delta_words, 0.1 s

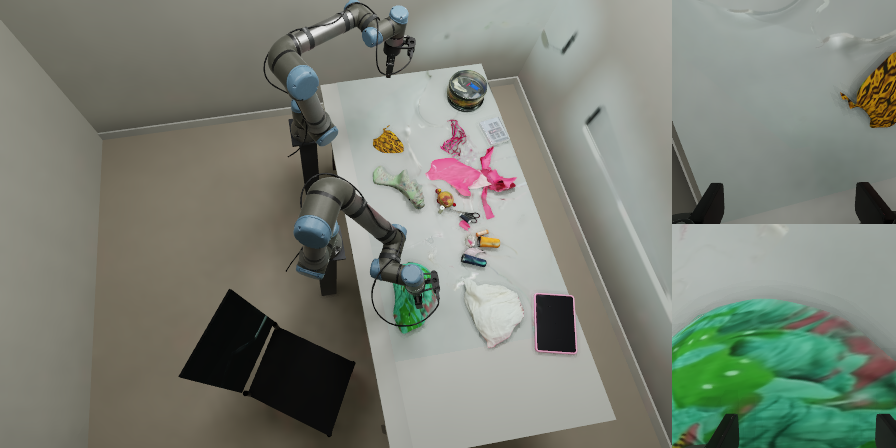R 342 1797 452, 25 97 2, 8 0 -100, 88. L 240 1568 1430, -1 100 0, -11 0 -99, 88. Camera 1866, 0 92 39, 100 0 0

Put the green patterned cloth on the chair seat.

R tipaway 0 close 4 L right 0
